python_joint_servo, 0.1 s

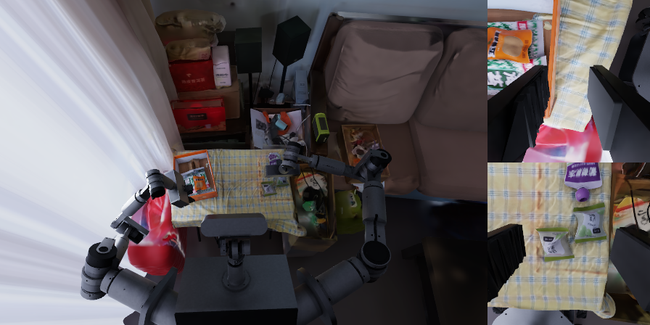R joints 23 48 18 -92 62 90 72, 478 -197 153, 34 1 -94, 1 -100 -1, 72. L joints 10 69 -65 -107 -49 114 4, 385 211 137, 8 -29 -95, -96 -28 0, 32. Camera -88 -15 1307, 48 -2 -88, -4 -100 0
right.servo_j([0.396, 0.842, 0.310, -1.612, 1.077, 1.572, 1.256])
right.gripper.move(0.072)
left.servo_j([0.172, 1.209, -1.127, -1.868, -0.861, 1.987, 0.078])
left.gripper.move(0.032)

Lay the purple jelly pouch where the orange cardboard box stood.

finish()
